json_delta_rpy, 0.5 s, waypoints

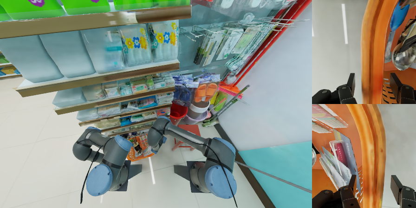R 305 49 221, -23 4 -97, 24 -97 -10, 52. L 197 433 198, -8 -26 -96, 24 -94 23, 53. Camera 67 11 1597, 56 2 -83, 1 -100 -1

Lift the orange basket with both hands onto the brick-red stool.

{"right": {"position": {"x": 0.0, "y": 0.0, "z": 4.0}, "rotation": {"roll": 0.2, "pitch": 0.2, "yaw": -0.1}, "grip": 0.00}, "left": {"position": {"x": 0.0, "y": 0.0, "z": 2.0}, "rotation": {"roll": -0.2, "pitch": 0.0, "yaw": -0.2}, "grip": 0.00}}
